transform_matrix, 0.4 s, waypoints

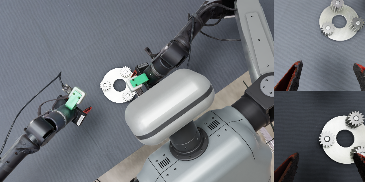R 265 -28 123, 5 56 -83, 99 -13 -3, 69. L 339 168 151, 17 -54 -82, -96 -29 0, 70. Camera 108 102 1301, 13 -10 -99, -60 -80 0
right matrix: 0.125 0.991 0.053 0.265 0.816 -0.133 0.562 -0.028 0.564 -0.027 -0.825 0.123; gripper: 0.069
left matrix: 0.237 -0.957 0.167 0.339 -0.789 -0.290 -0.542 0.168 0.567 -0.003 -0.824 0.151; gripper: 0.070

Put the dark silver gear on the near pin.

right matrix: 0.131 0.988 0.080 0.268 0.820 -0.153 0.552 -0.069 0.558 -0.007 -0.830 0.159; gripper: 0.070
left matrix: 0.238 -0.957 0.167 0.339 -0.789 -0.290 -0.542 0.168 0.567 -0.003 -0.824 0.151
